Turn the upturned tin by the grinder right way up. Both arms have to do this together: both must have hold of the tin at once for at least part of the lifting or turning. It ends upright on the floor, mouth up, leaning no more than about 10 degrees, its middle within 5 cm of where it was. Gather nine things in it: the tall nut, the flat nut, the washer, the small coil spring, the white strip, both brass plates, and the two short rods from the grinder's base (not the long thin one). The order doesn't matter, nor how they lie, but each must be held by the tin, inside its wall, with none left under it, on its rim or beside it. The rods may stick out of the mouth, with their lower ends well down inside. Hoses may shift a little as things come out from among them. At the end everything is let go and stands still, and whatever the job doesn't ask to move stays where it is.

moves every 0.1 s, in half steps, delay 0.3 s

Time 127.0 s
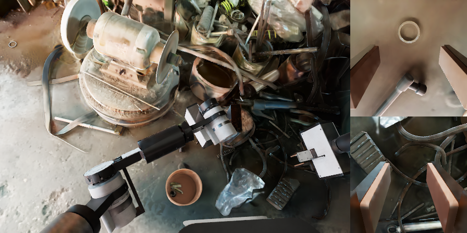C569 R607686287488599497478500598028e656672248 L532726318500600500547500412048e465648267

hold
L504512503500500500495
L506522504500500500495
L504514500500500500493
L504516500500500500494e526520475
L505524502e533520471
L506516499
L503514501
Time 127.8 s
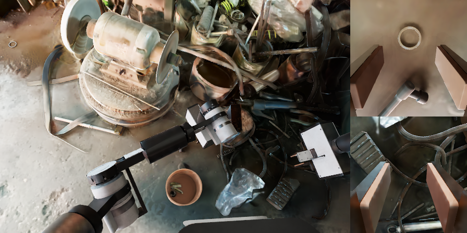C569 R607686287488599497478500598028e656672248 L533730319499600501546501411041e467648266

L502520499
L502514499e514508487
L500514500e516508486
L501518497
L499516498
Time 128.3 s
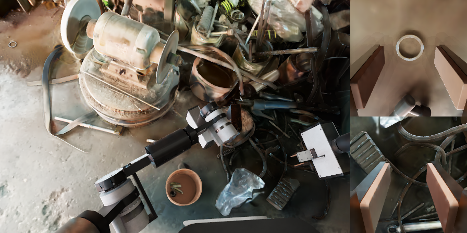C569 R607686287488599497478500598028e656672248 L534735319500600501546501411040e472651263

L500510500
L502506499
L500504500
L500504500
L500504500
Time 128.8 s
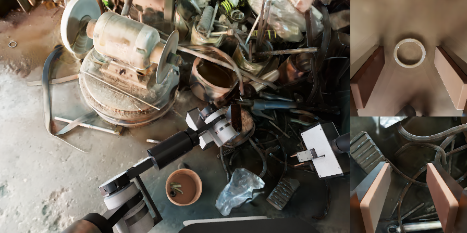C569 R607686287488599497478500598028e656672248 L534738319500600501547501412040e474651261

L500502500500500500495
L500502500500500500495
L500502500500500500492
L500500500500500500492
L497498499500500500492
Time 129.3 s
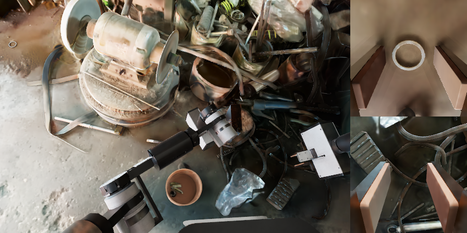C569 R607686287488599497478500598028e656672248 L534738319500600500546500411038e474651261

L497500499500500500492
L500500500500500500492
L500500500500500500492
L500500500500500500492
L500500500500500500492
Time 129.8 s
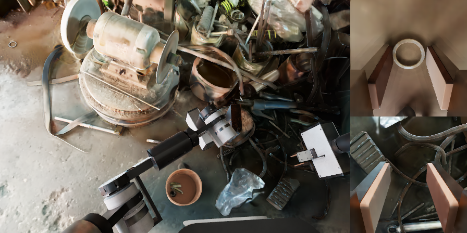C569 R607686287488599497478500598028e656672248 L534738319500600501546500411026e473652261

L500500500500500500495
L500500500500500500506
L500488500
L500476500
L500474500
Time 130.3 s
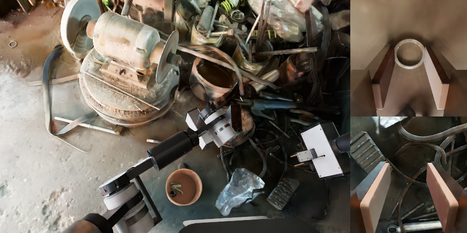C569 R607686287488599497478500598028e656672248 L534738319500600500546500411024e473652261

L501472502
L501484502
hold
hold
hold
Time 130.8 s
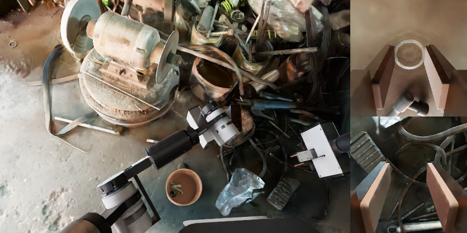C569 R607686287488599497478500598028e656672248 L534732319500600500546500411024e472652262

L501496497499502498500e498500501
L504484494498512496500e490500502
L507470486497528495500e483502506
L508454479497540493500e474504506
L507444468498550490500e466504507
L505436454498558490500e458506509
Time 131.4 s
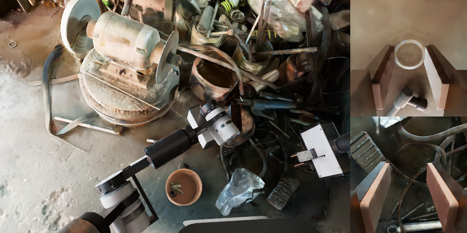C569 R607686287488599497478500598028e656672248 L535729317503600499536498407024e469652262

L497430442498566490500e453504509
L491428434499574487500e451504508
L482430424499576487500e448504507
L474432417499578489500e451500508
L465438415498578490500e454500506
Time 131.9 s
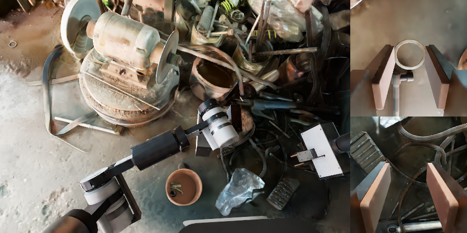C569 R607686287488599497478500598028e656672248 L536712304509599493483494402024e460653264

L459444418498572492500e456500505
L459452426501564493500e460498503
L460462439501554493500e466498503
L468474455500538496500e476500500
L482486475499522498500e487500501
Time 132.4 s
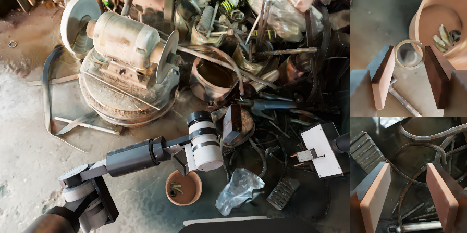C569 R607686287488599497478500598028e656672248 L526693279510598483417498444024e447653266

L494496492499508498500e496498502
hold
hold
hold
hold
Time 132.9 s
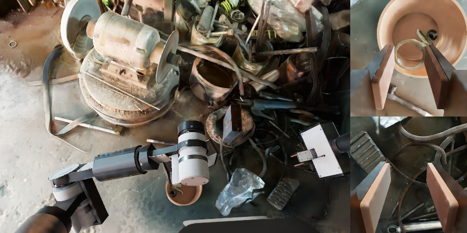C569 R607686287488599497478500598028e656672248 L521690273508598481408500461024e443654265

L502520499e501512488
L507574490499498498500e498546454
L503630474e496578416
L495658456e496588392
L489642448499502503500e495574396
L489594457e497546428
L495536480e500516471
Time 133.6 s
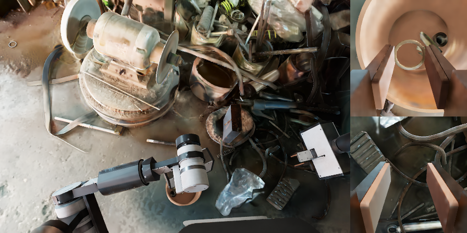C569 R607686287488599497478500598028e656672248 L522710270510598481408502460024e442663255

L498506496
hold
hold
hold
L500500500500500500514
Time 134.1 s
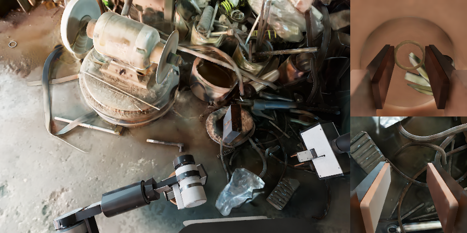C569 R607686287488599497478500598028e656672248 L520726263508598481408500461024e441673241

L500500500500500500505
hold
hold
hold
hold
hold
